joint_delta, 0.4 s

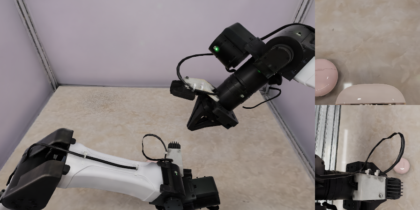R joints 49 92 106 -76 -27 -35, 180 -79 313, -8 61 -79, 100 4 -7, 0. L joints -82 130 98 -47 -51 -74, 197 -42 77, 78 -1 -62, -3 -100 -1, 53. Camera -146 -6 657, 75 2 -66, 3 -100 0

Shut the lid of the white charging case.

L563573534600523603489
